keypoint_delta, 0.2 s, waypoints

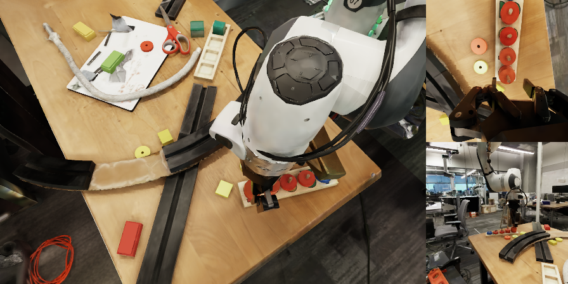R 76 542 177, -1 100 0, 21 0 -98, 54. Camera 606, -1 89 45, 100 1 0

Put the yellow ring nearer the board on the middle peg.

R501452532526499503477500501
